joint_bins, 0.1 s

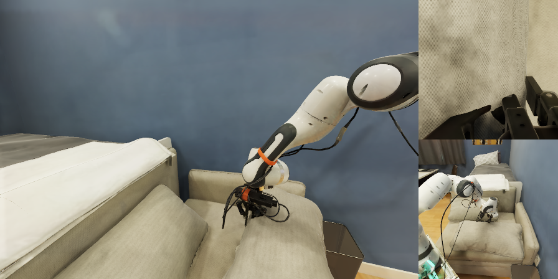R joints 2 61 4 -90 12 151 49, 660 88 170, -1 17 -99, 82 56 9, 18. Camera 186 570 714, 83 -50 -23, -52 -85 -3

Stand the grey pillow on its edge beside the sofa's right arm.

128 128 128 128 128 128 128 1
